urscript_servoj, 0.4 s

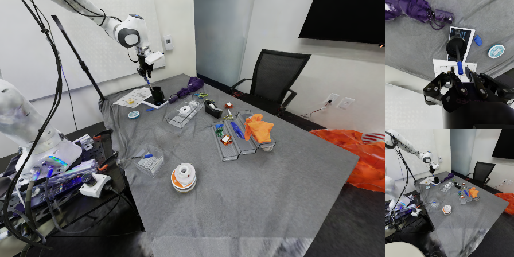R joints 28 22 -4 -109 22 134 -107, 565 308 205, -3 25 -97, -91 -41 -8, 39. Camera 314 -653 535, 39 62 -67, 82 -58 -6
servoj([0.4878, 0.3845, -0.0632, -1.9098, 0.3789, 2.3349, -1.8674])
rq_move(143)

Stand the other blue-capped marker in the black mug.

servoj([0.4977, 0.1751, -0.1193, -1.9491, 0.2310, 2.1244, -1.6432])
